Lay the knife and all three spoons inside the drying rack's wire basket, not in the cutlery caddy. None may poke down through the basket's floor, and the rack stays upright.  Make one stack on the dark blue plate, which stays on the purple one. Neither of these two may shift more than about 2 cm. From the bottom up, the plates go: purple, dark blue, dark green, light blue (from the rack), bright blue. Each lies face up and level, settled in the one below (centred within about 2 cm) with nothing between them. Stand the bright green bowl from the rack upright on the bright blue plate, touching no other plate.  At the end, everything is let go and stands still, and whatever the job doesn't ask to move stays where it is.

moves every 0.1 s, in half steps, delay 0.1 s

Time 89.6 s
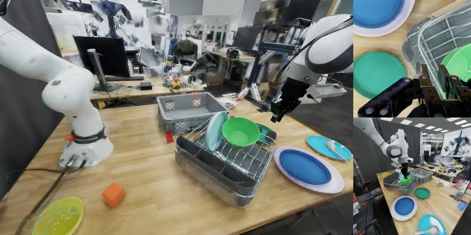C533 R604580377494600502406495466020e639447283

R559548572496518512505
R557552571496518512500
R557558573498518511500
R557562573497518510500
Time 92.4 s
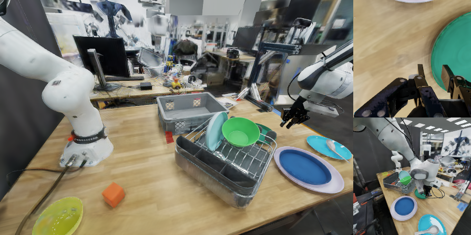C533 R649613411480598503403480515030e653474317

R497514510498500507500
R499514509
R499512509
R498506505
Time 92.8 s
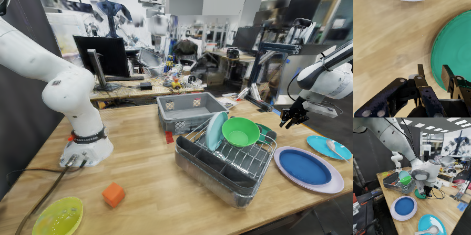C533 R649614411478597503404478516030e653476318

R497502503
R496498499
R497496499
R499496496
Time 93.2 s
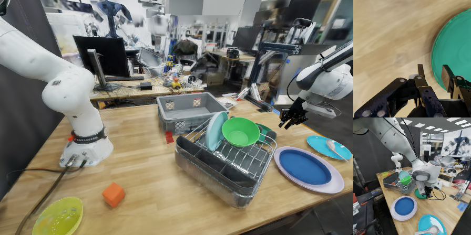C533 R649615412477597503404477516030e653477319

R499496498
R501496496
R501496497
R501496496
R501496496
R501496496
R501496496
R501496496
R501498496
R501498496
R501500496
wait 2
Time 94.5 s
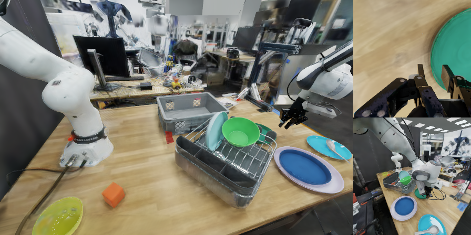C533 R649615412477597503404477516030e653477319

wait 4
R492516503
R484530503
R479546505
R478556510
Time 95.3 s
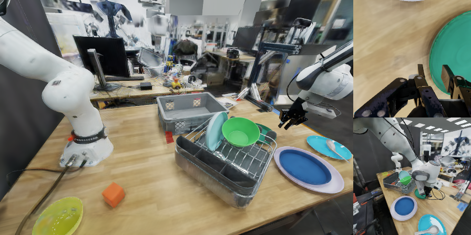C533 R648615411476597502404476515030e653477319

R484554514
R490552519
R493546522
R494542525
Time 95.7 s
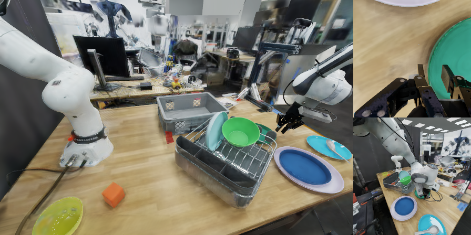C533 R645621409476597501404476515030e653480320

R494536525
R492536526
R492536526
R492536526
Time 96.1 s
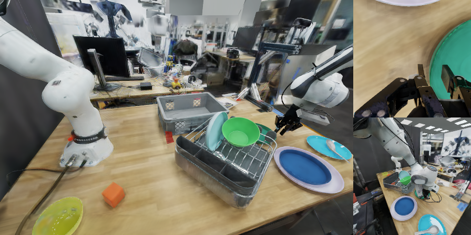C533 R644624410476597501404476515030e653482322

R494536525
R496532525
R496526525
R498522524
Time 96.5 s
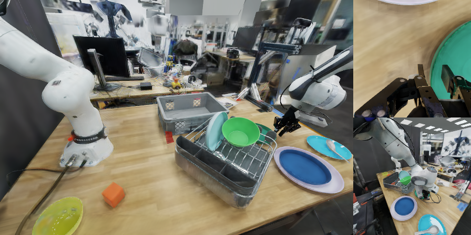C533 R644627410476597501404476515030e653483323

R498518524
R498518524
R497518522
R498518518
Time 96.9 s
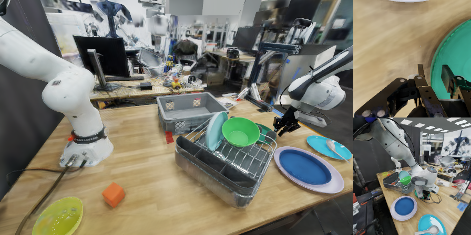C533 R644627410476597501404476515030e653484323

R498514513
R501508508499500496470
R503502503499500496470
R504496501499500498473
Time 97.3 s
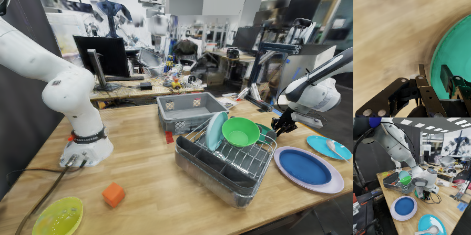C533 R643630413477597503404476515022e652487324

R503494497497502499483
R502496495497502499493
R504496494
R502496493
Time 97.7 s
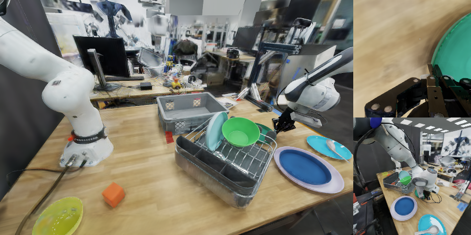C533 R643629414477597503404477515003e652487324

R502496493
R502498493
R502498493
R502498493
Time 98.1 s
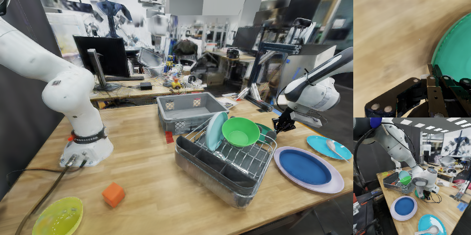C533 R643629414477597503404477516003e651487324

R502498493
R502498495
R501498496
R501500496
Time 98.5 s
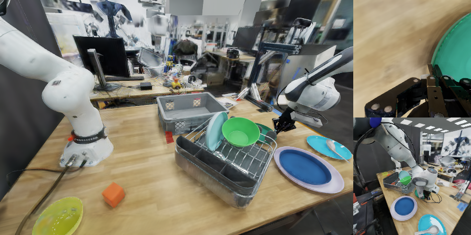C533 R643629413477597502404477516003e651487324

R501500496
R501500496
R499500496
R499500496
R499500496
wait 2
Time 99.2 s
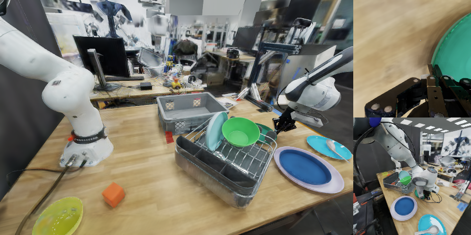C533 R643629413478597502404478516003e651487324

hold
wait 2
R500476500503500508497
R499452498503500516497
R514430468504494518497
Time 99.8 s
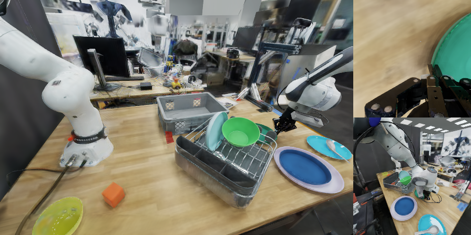C533 R644629413478597502404478516003e651486324

R527412438504486518497
R537422417505482513497
R535436407504480511498
R527454408505480509498
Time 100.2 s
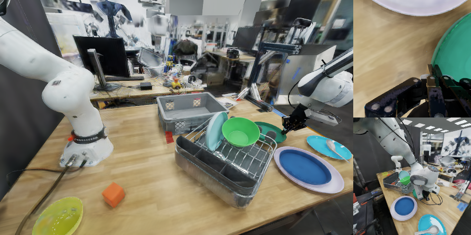C533 R648622406473596500404473512003e657478320

R524468411505480509498
R523476416506482506498
R526480423506482506498
R531482426508482506498
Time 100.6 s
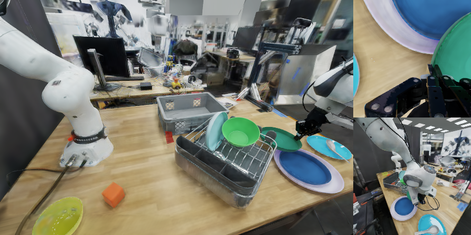C533 R654618391471596496404472503003e661469313

R532482429510482505498
R533484431510484505498
R529486439511484502497
R525488451511486502498
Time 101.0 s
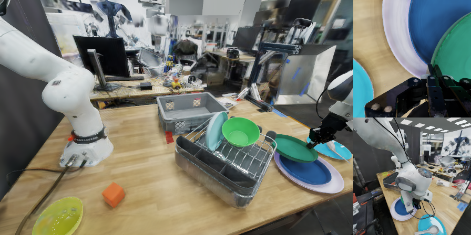C533 R659618377471595492405470494003e664465308

R521490463511488502498
R517492475511490502498
R514492487511492502498
R511492494511494502498
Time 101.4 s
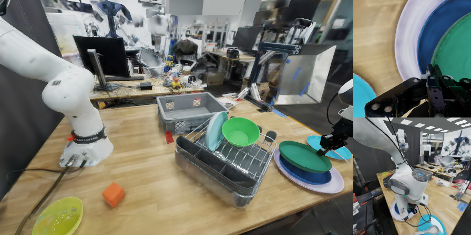C533 R664619366471595490405470487003e666461305

R508490504511496502498
R507492508511498502498
R508492510511498502498
R508494510511498502498
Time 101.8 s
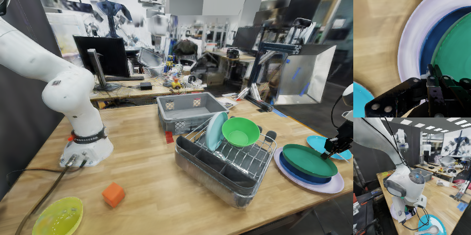C533 R665619362471595489406470485003e667461304

R508494510511496502498
R507494513511498502498
R507492519511498502498
R503490522511500502498
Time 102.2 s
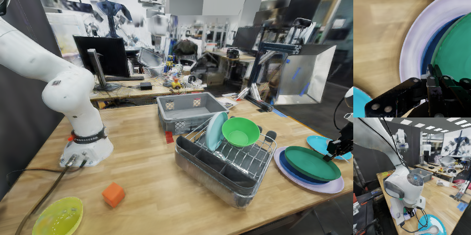C533 R666620360471595489406469484003e668460303

R503490527511500502498
R501490527511500502498
R501490527511500502498
R503490527511500500498
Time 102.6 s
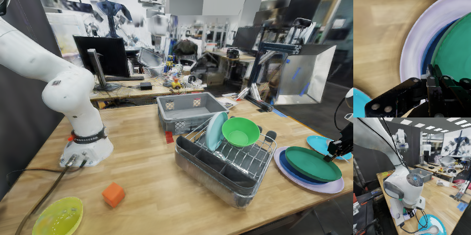C533 R666620360471595489406469483003e668460303

R503490522509500501498
R503492514
R501496508
R499500504
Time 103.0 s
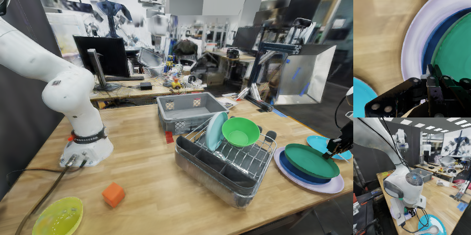C533 R666619362470595493406470482003e668460302

hold
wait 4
R498516501501500496498
R498524501501500491498
R496530499501500491498
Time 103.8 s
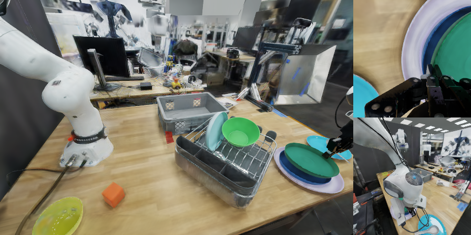C533 R666618363471595494406470482003e668460302

R493532498499500492498
R495532498
R497530499
R500528500
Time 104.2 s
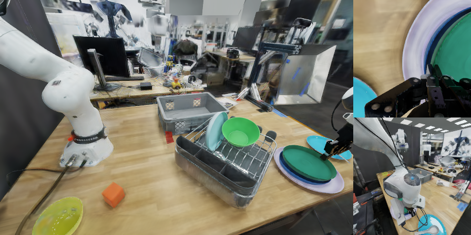C533 R666621363473596495406473480003e668461304

R501528502
R499528504
R498522507
R498518507
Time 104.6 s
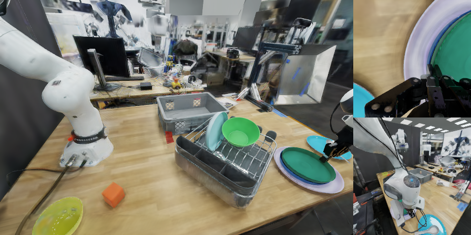C533 R666624362474596495406474481003e668463305

R499518504
R499518504
R499518504
R499516504
R499516504499502498516
